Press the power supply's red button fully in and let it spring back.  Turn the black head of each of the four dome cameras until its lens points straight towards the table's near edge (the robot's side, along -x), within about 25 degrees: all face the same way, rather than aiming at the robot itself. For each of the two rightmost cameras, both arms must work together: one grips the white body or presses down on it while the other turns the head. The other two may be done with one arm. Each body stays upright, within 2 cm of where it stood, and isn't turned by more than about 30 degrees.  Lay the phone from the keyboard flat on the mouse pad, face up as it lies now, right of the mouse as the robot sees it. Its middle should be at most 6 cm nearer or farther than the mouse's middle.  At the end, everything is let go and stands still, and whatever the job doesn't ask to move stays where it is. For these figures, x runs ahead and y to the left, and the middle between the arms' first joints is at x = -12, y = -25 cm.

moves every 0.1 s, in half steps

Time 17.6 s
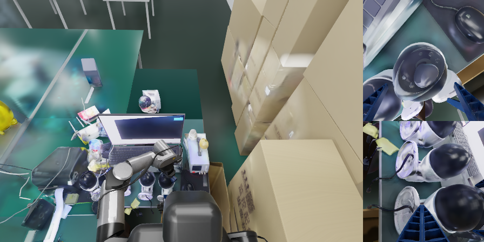C551 R483797345443560555511439578000e576751267 L485786371500600500572500431101e443693329

R503508497 L500510500
R503508497 L498510501
R501508496 L498510499
R501510496 L500510500
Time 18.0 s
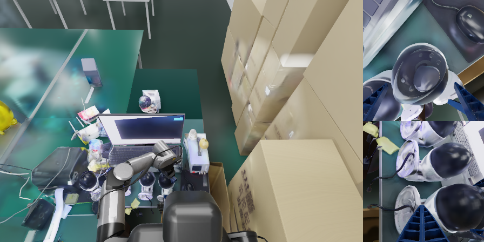C551 R483797345443560555511439578000e576751267 L485787371500600500572500431101e443694329

R501508498 L500510500e506494502
R502508499 L500510500e504494501
R503508497 L497504503
R503508497
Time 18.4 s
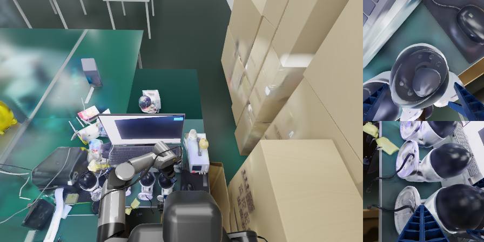C551 R483797345442560556511438578000e576751267 L485789371500600500572500431101e444694329

R503508497
R503508497
R503508497
R503508497
R503508497
R503508497
R503508497
R503508497
R503508497
R503508497
R503508497
R503508497
R503508497498500499504 L500500500500502500494
R503508497 L500500500500502500494
R503508497 L500500500500500500488
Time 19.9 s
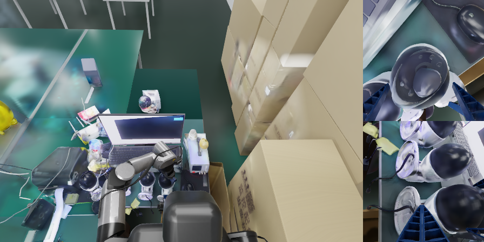C551 R483797346442560556511438578000e576751267 L485789371500600500572500430095e444694329

R503508497 L500500500500500500488
R503508497 L501500498500500500488
R503508497 L503500497500500500488
R503508497 L503500497500500500488
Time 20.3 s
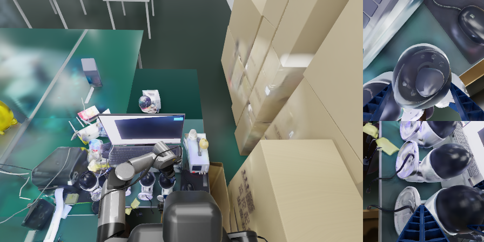C551 R483797345442559556512438578000e576751267 L485789371500600501572500431087e444694329

R503508497 L501502496500500500494
R503508497 L501502496500500500494
R503508497 L499502498500542500494
R503508497 L499502498500582500504
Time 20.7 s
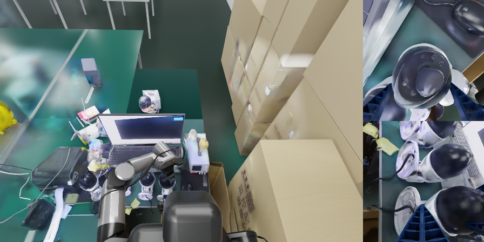C551 R483797345442559556511438578000e576751267 L485789371500600501554501416087e444694329

R505508497 L499502498498590501500
R505506497 L499502498498590501500
R505508497 L497502495499590502500
R505506497 L497502495500590500500
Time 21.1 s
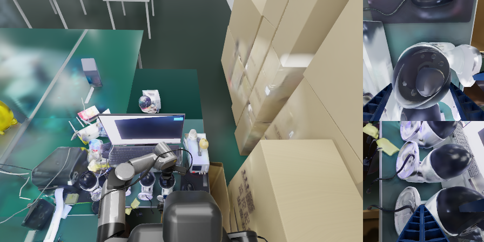C551 R482797345442559555512439578000e576751267 L485788371500600501486501401087e444694329

R505506497 L497504495498590499500
R505506497 L497504495499590502500
R505506497 L495504494499590502500
R504506499 L495504494499590502500
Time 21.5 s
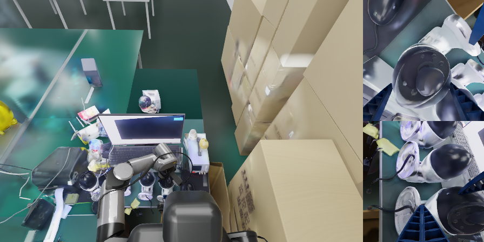C551 R482797345442559555512439578000e576751267 L486788371501600501425501434087e442693329

R504506499 L493504496499590502500
R505508497 L495504496498590499500
R505506497 L495504496498588499500
R504506499 L494504498499588502500
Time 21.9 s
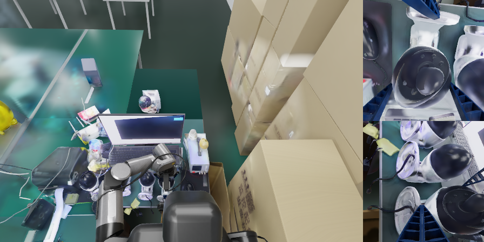C551 R482797345442559555512439578000e576751267 L486788371501600500400501490087e440693329

R504508499 L494504498499550502514
R505508497 L494504500500508500511
R505506497 L495500503502498501507
R505506497 L498498506
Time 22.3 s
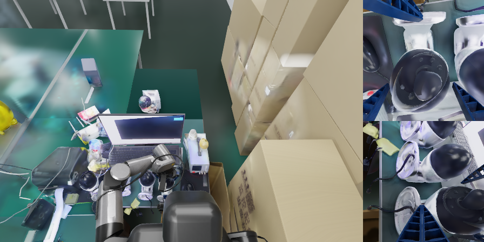C551 R482797345442560555512439578000e576751267 L485789370500600499401500512097e440694329

R505506497 L498498508
R505506497 L498498508
R505494497 L498486506
R506482495 L499476504
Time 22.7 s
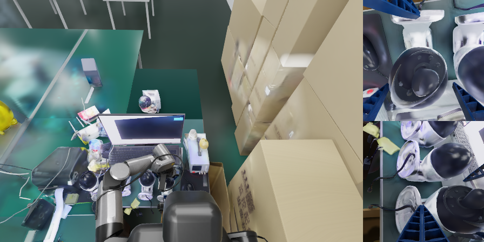C551 R483797345442560555511439578000e576751267 L485788370500600500401500512097e440693329

R501472496 L502472501
R496464499 L502472501
R496462501 L502472501
R497470503 L502480501
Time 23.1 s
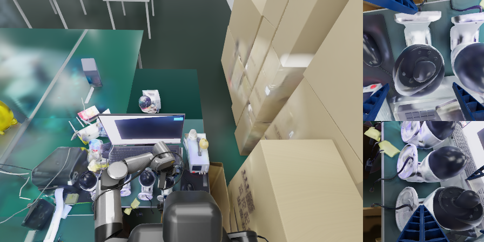C551 R483793344443561554511440579000e577750267 L485782371500600500401500512097e438690329

R496480505 L502484501
R499488504 L502486501
R499490504 L502486501
R498490506 L502488499e502480501
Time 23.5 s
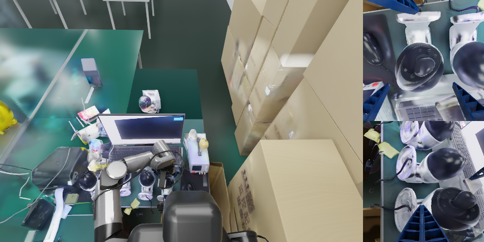C551 R483792344443561555511440579000e577750267 L485780370500600500401500512097e438688329

R498490506 L501488498e502478501
R498490506 L498490501
R497494503 L500492500
R499496502 L500492500
